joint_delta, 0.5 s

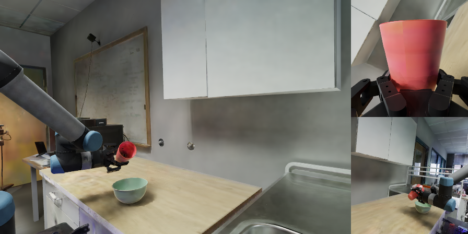R joints -168 -89 130 -40 117 -121, 505 134 172, 97 -25 -2, -14 -50 -86, 63. Camera -48 -690 386, 75 66 -4, 66 -75 -2

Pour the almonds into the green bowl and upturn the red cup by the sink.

R507500510493511545460
